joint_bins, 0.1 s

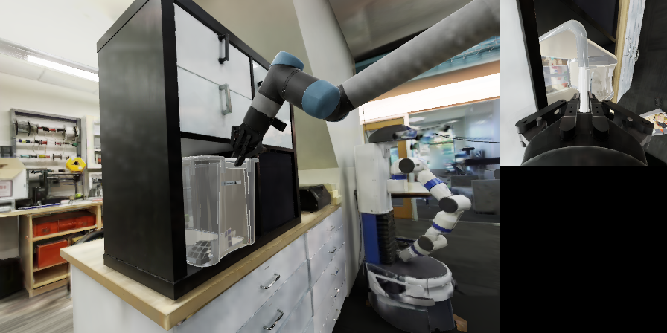R joints -188 -70 87 -147 -86 85, 765 43 329, 64 -2 -77, -77 3 -64, 15. Camera 398 527 281, 55 -83 4, -83 -55 -6

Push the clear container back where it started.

128 128 128 128 128 128 143
